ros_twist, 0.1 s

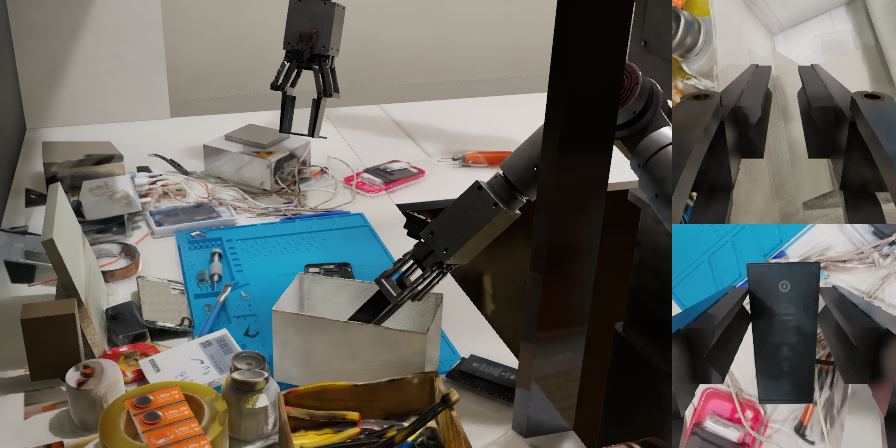R 457 -359 132, 22 26 -94, 78 -62 1, 38. L 495 156 79, 68 -13 -72, -59 -68 -43, 15. Camera 717 917 561, -22 -88 -42, -97 24 0

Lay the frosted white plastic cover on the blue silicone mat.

right_twist: {linear: {x: 0.000, y: 0.000, z: 0.000}, angular: {x: 0.00, y: 0.00, z: 0.00}}
right_gripper: {position: 0.032}
left_twist: {linear: {x: 0.004, y: 0.007, z: 0.003}, angular: {x: 0.00, y: 0.00, z: 0.00}}
left_gripper: {position: 0.016}
